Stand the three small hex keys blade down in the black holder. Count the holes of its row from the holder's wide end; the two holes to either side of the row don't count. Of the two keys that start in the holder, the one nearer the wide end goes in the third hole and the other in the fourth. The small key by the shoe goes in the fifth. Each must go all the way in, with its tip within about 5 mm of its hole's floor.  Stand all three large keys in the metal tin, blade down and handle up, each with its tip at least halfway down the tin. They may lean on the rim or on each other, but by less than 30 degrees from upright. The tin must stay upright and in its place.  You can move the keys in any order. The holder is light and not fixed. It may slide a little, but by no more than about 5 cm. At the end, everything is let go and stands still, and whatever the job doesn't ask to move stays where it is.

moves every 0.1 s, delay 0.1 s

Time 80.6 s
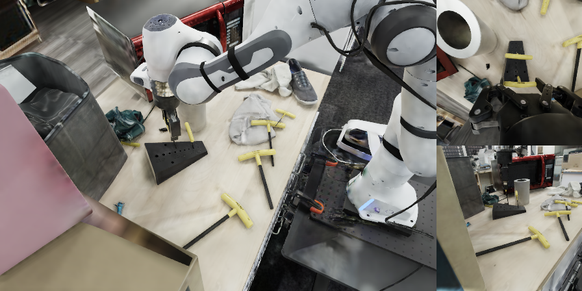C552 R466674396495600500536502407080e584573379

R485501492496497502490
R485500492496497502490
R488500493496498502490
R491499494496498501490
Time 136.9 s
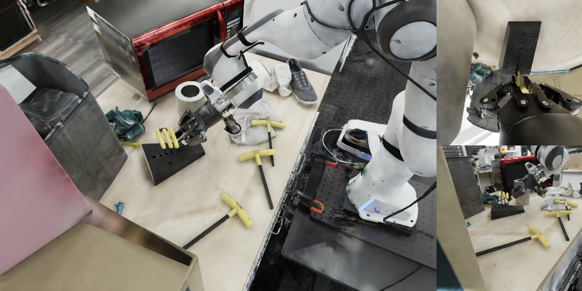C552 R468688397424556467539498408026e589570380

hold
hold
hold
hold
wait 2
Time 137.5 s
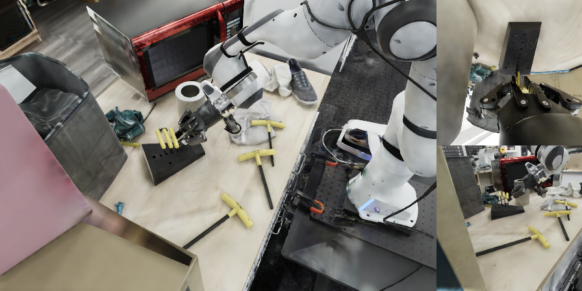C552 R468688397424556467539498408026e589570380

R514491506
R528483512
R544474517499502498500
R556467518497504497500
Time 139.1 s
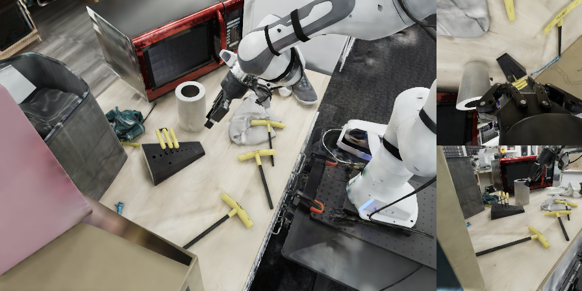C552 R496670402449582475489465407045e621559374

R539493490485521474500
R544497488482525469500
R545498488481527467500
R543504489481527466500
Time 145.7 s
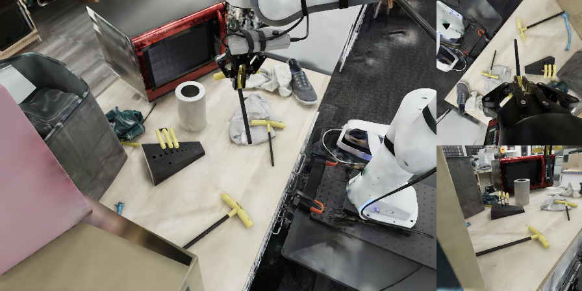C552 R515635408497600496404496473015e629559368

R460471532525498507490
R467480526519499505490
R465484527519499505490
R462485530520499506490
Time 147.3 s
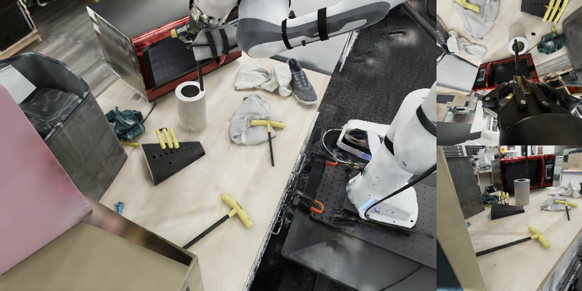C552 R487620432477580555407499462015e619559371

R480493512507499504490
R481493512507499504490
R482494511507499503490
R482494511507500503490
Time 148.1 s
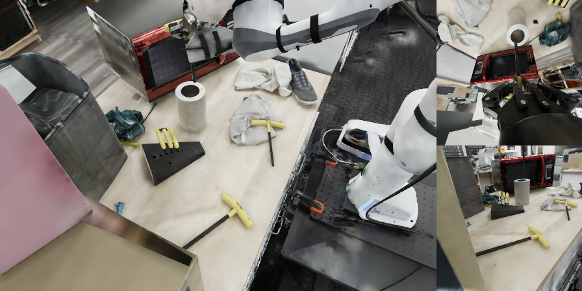C552 R483618437474574562408500461015e616560372

R489496504502500502490
R489496504
R491497503
R494499503
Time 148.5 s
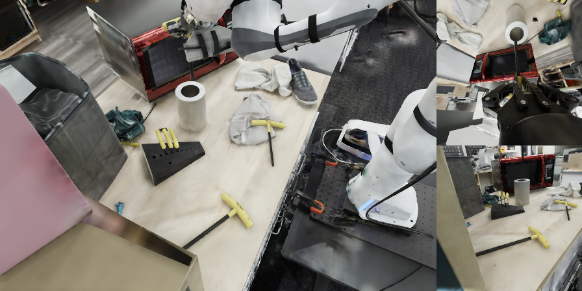C552 R481618437473573563408500461015e615560372

R496500502
R499500500
hold
hold
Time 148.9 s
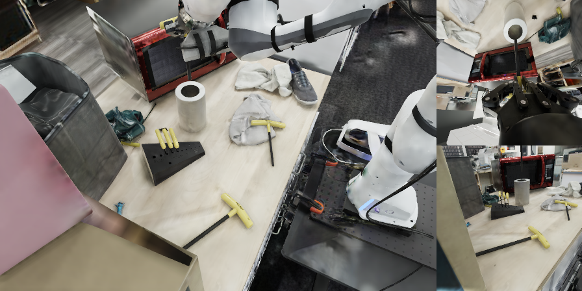C552 R479618438472572564408499461015e614560373

R502499499
R502499500
R502499500
R502499500
R502499500
R502499500
R502499500
R501514500
R500529500500500501490
R500530500
R500541500
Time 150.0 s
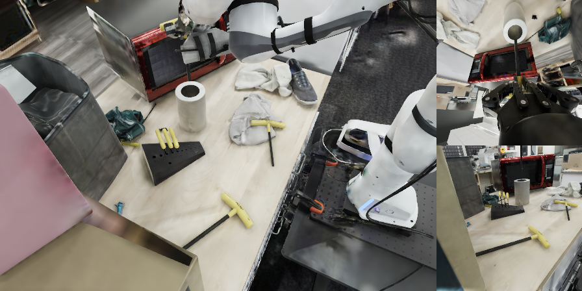C552 R479621438472572564408499461015e613560373

R500546501
R500540501
R499543502497499499490
R499545504495499498490
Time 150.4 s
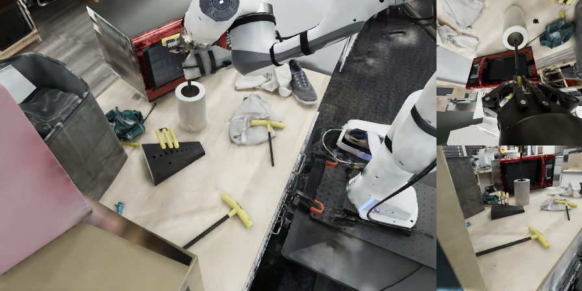C552 R479633438472572564408499461015e611561375

R498547505494500498490
R498551507492500497490
R497553508490500497490
R496552507489500497490
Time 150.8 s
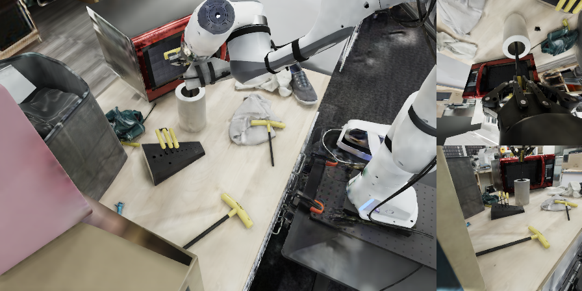C552 R479645439474576559408499461015e607562378

R497542505491500497490
R497537504492499497490
R496531503492499497490
R496527502493499497490
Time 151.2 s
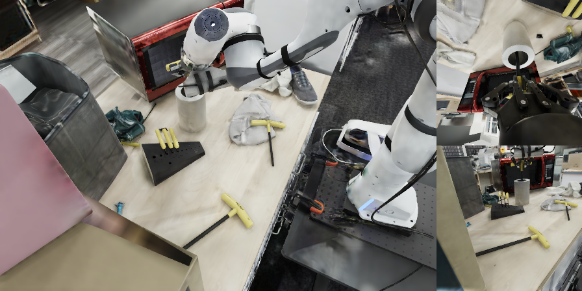C552 R479657441476581554407498462015e602564381

R495524503493498497490
R495520503494498497490
R495517502495498497490
R495515502495498498490
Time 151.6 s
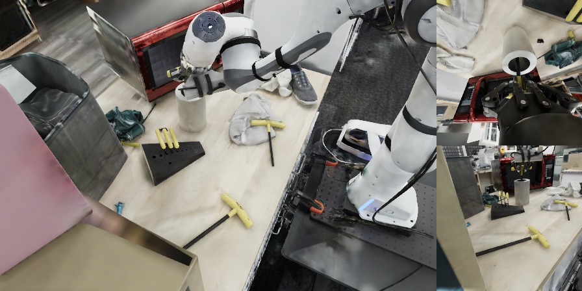C552 R479662442478584550407498463015e600565383

R495515502496498498490
R495515502496498498490
R496515502496499498490
R496512501496499498490
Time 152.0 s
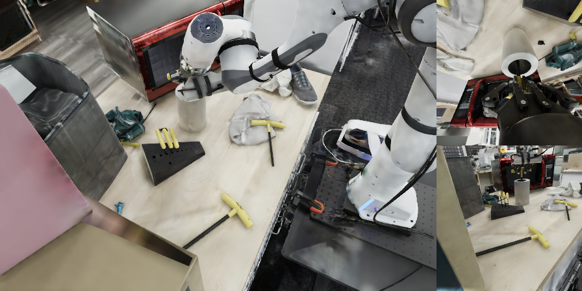C552 R478665442479585549407498463015e598566384

R496509501496498499490
R496506501497498499490
R497505501498498499490
R498505500
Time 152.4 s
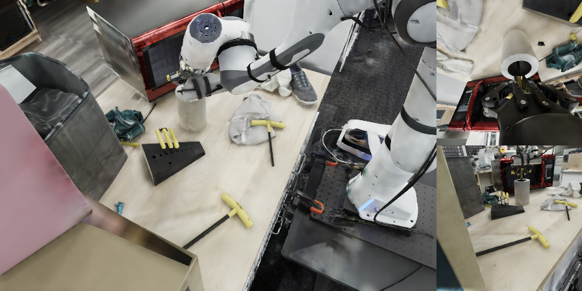C552 R478666443479585548407498463015e597567385

R498505500
R498504500
R498503500
R498502499
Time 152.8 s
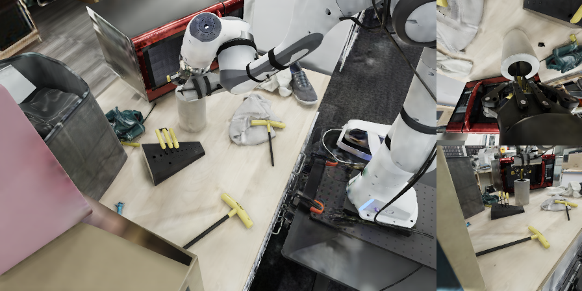C552 R478667443479586546408498461015e597567386

R498500498
R499500498
hold
hold
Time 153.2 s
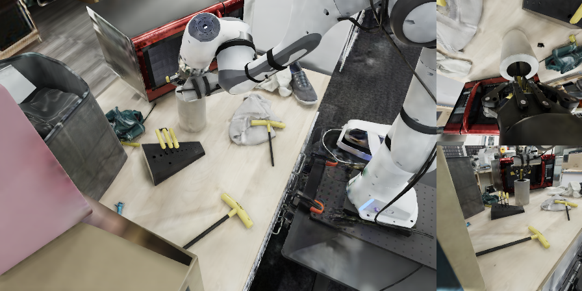C552 R477667442479586546408498461015e596567386

hold
hold
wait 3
R501499500500501500531
R501499500500501500531
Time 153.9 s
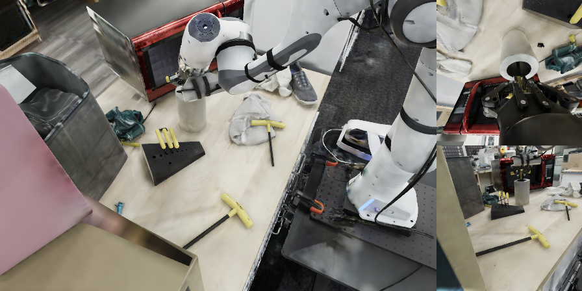C552 R477667443479586546408498461016e596567386

R501499500500501500529
R502501499500500500521
R503502499500500499512
R503502499
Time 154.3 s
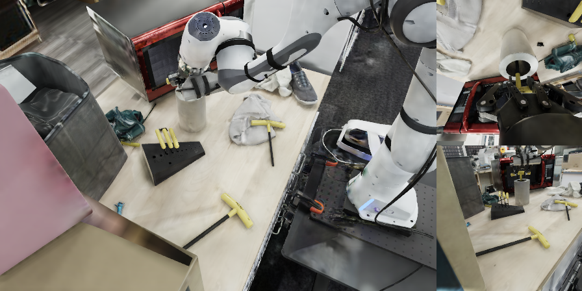C552 R477667443479586546408498461046e596567386

R503502499
R503502499
R503502499
R503502499
R502501499
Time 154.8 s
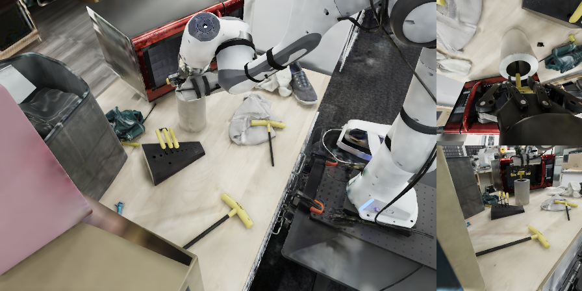C552 R477667443479586546408498461045e596567386

hold
hold
hold
R504486491
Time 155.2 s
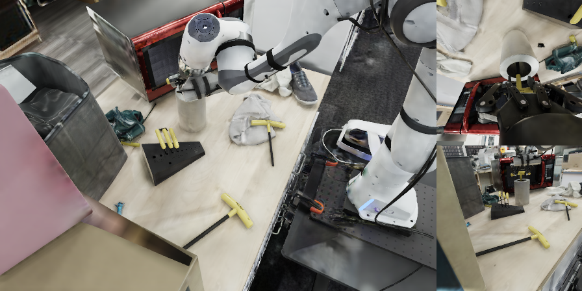C552 R477668442479586546408499461045e597567385

R508474483
R515462475498501500500
R522455470497501500500
R536465478490502499500
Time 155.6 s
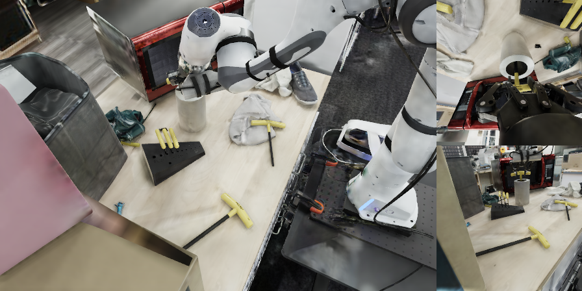C552 R479660437480587544407498462045e601565382

R547479488485503498500
R540491498487502498500
R542500507485502498490
R543506509483503497490
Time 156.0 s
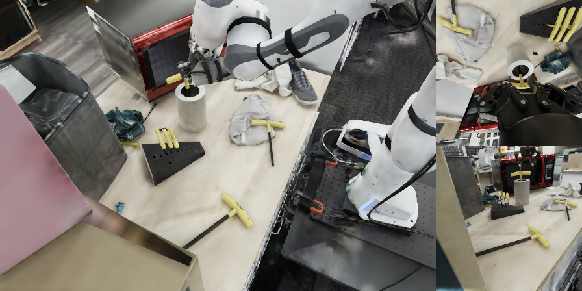C552 R490655433483593531406494466042e609562378

R533506508486503498493
R535506510486503498500
R539507508483504498500
R532505506487503498500
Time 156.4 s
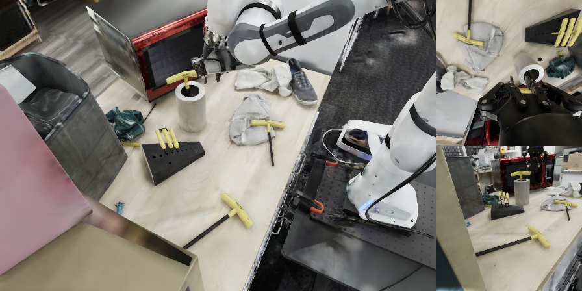C552 R500658435487598515405491471035e613561377

R535507509486503498500
R538510509484503498500
R531509507486503499500
R534511510485504499500
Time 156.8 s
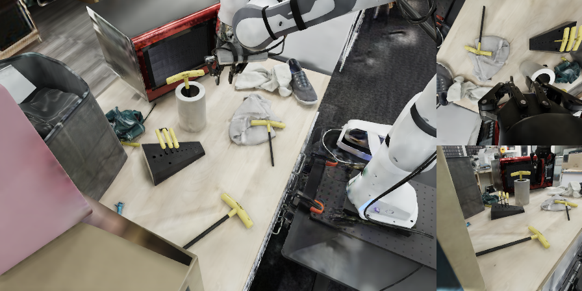C552 R510661436489599499404489476035e615560378

R537514510484504498500
R532512508486503498500
R534515510485504498500
R535518511483504498500
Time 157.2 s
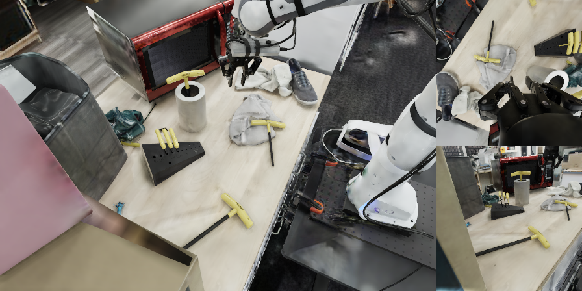C552 R520664437491598483403488481035e616560380

R529518510486504498500
R531522513485504498500
R533525513483505497500
R529522511485504498500
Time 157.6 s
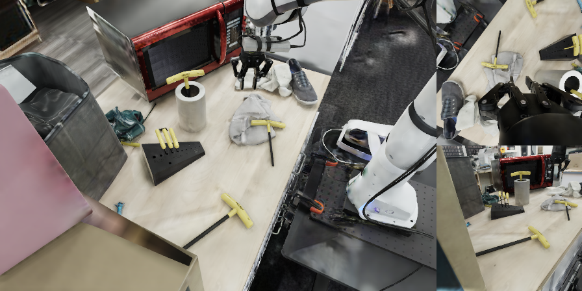C552 R530669438492594467402487487035e616561383

R531524514484504497500
R529524514485504497500
R527523513485504497500
R517516513490503498500
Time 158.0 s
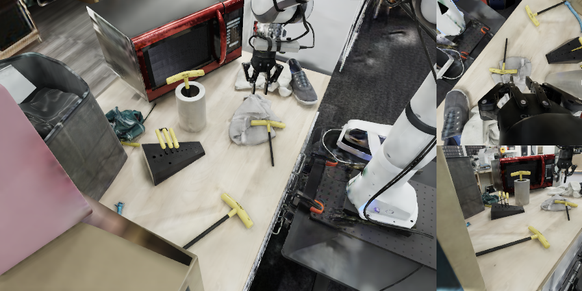C552 R540676439493588453401488492035e614562388

R513514513491503499500
R511512513492503499500
R511511512492503498500
R512511513493503498500
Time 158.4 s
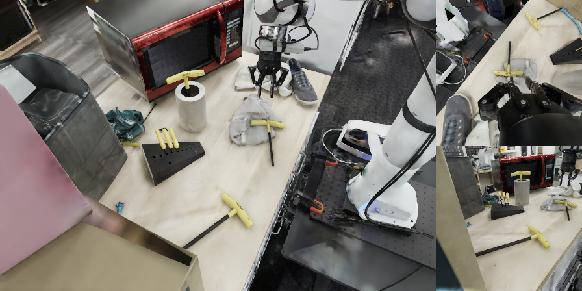C552 R545679440493583445401488496035e612564392

R510510513494502498500
R509509513495502499500
R507508512496502499500
R507508512496502499500
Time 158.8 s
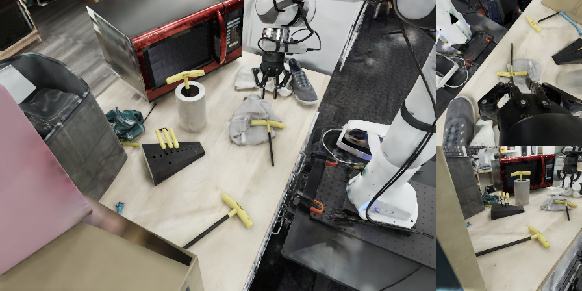C552 R548682440493580441401489497035e610565395

R508507512496502499500
R506506512497502499500
R504505511
R502504511
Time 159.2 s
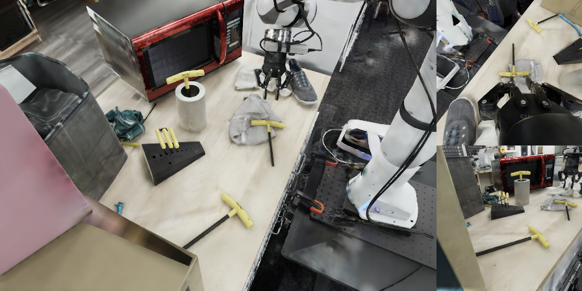C552 R550683441492579439401489499035e610566397

R501503510
R501502510
R501502510
R501502509
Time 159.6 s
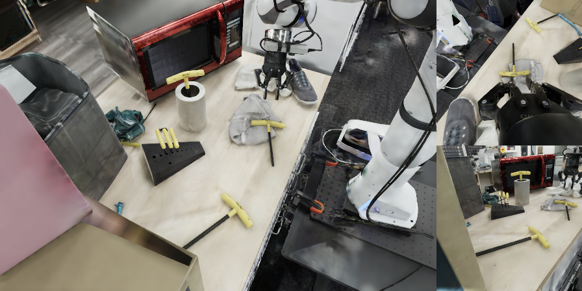C552 R550683442492578438401489499035e609566397

R501502506
R501502503
hold
hold
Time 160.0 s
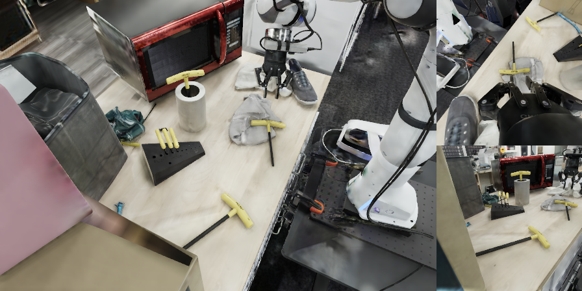C552 R550684444492578438401490500035e609567399

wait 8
R500507486
R499515474
R499518468
R497524463502501501500
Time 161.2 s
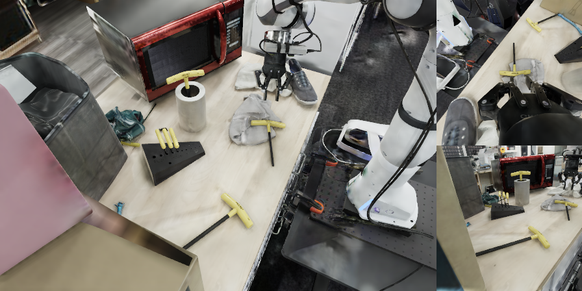C552 R550685440493577437400491499035e608567398

R497526462503503502500
R498524466504503502500
R499524471503503502500
R500522478503503502500
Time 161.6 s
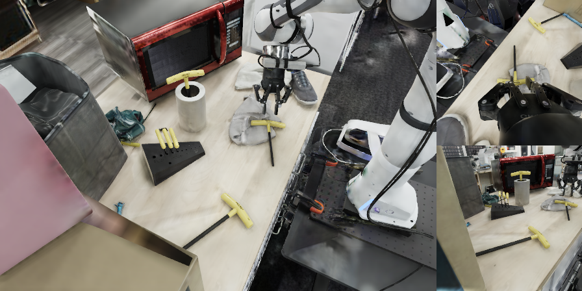C552 R549693429494577437400491498035e608566396

R500521484503503502500
R500518489503502502500
R499516492503502502500
R498515494503502502500
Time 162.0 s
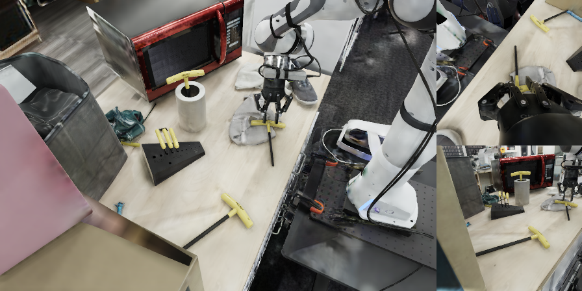C552 R549697425493578437400491499035e608566395

R498515495503502502500
R498515495502502502500
R498516496502501502500
R498516496502501502500
